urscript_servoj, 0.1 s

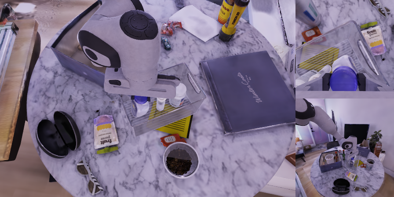R joints 10 38 -25 -111 24 143 115, 592 -154 134, -2 0 -100, -99 17 2, 42. Camera 593 -433 670, 3 45 -89, 100 -7 0
servoj([0.1736, 0.6618, -0.4317, -1.9382, 0.4231, 2.4921, 2.0011])
rq_move(118)

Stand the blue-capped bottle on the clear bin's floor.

servoj([0.1623, 0.6686, -0.4271, -1.9280, 0.4313, 2.5016, 1.9909])
rq_move(131)
